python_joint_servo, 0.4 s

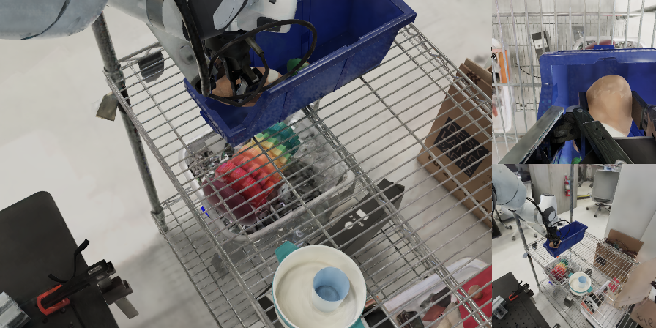R joints 20 51 7 -85 -7 134 26, 643 310 89, 0 0 -100, -6 100 0, 47. Camera 388 -187 825, 25 43 -87, 87 -49 0
arm.servo_j([0.357, 0.883, 0.115, -1.483, -0.127, 2.345, 0.452])
arm.gripper.move(0.047)

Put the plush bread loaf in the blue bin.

arm.servo_j([0.365, 0.880, 0.106, -1.494, -0.125, 2.358, 0.454])
arm.gripper.move(0.007)
